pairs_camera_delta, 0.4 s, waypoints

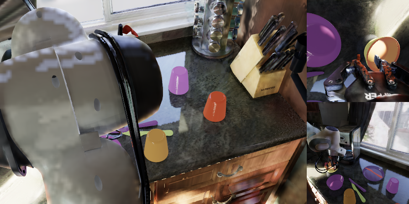R -280 110 995, -25 70 67, -96 -11 -24, 44. Camera 860, 0 -69 -72

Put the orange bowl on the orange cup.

position x=-3 y=+1 z=+3 rotation rx=+0.8 ry=-1.3 rz=-0.7
